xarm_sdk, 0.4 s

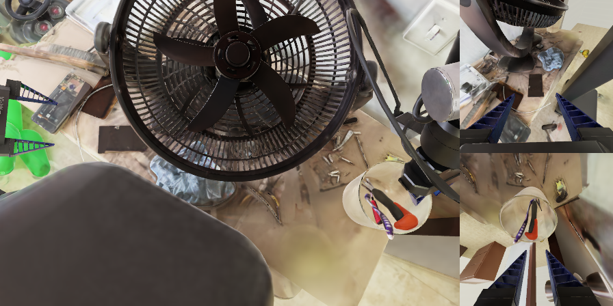R 372 -340 230, -21 -29 -93, 81 -59 0, 42. L 162 380 156, 42 -73 -53, -87 -50 0, 89. Camera 150 -57 868, 19 10 -98, 48 -88 0
right.set_servo_cartesian([372.3, -340.3, 229.9, -179.8, 21.0, 53.8])
right.set_gripper_position(341)
left.set_servo_cartesian([162.2, 380.4, 155.7, -179.6, -58.0, -60.4])
left.set_gripper_position(733)

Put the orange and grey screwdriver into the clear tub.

right.set_servo_cartesian([373.2, -339.8, 262.6, -179.9, 20.8, 53.9])
right.set_gripper_position(348)
left.set_servo_cartesian([162.2, 380.5, 155.6, -179.6, -58.1, -60.4])
left.set_gripper_position(739)
